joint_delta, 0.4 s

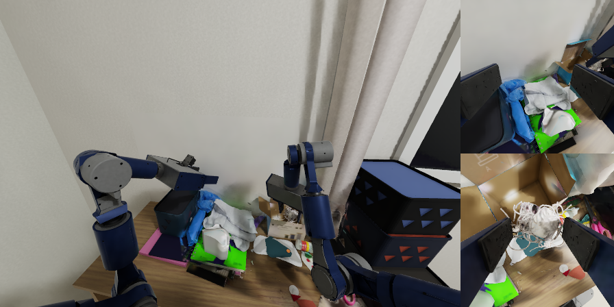R joints -44 110 84 -96 -35 128 33, 555 -232 169, 27 -23 -93, -65 -76 0, 60. L joints -127 -126 121 -125 11 114 6, 564 84 333, 68 -53 -50, -61 -79 -1, 85. Torso joints 444. Base. Camera 106 0 621, 91 0 -41, 0 -100 1

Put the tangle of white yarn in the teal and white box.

R503496516537510465504489 L500500500500500500500501 B500500500
